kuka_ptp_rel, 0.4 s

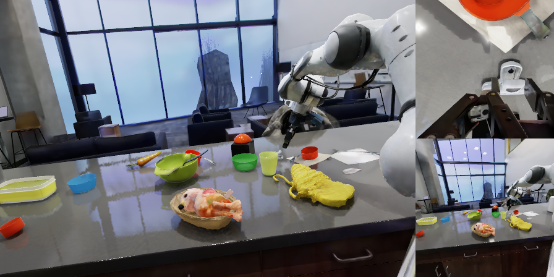R joints -47 40 3 -82 24 129 -78, 590 -488 72, 34 13 -93, -33 95 1, 32. Camera 27 492 425, 73 -64 -25, -67 -73 -11

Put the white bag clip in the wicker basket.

PTP_REL {A1 -0.88, A2 0.11, A3 1.29, A4 -0.73, A5 1.94, A6 0.81, A7 -1.54}
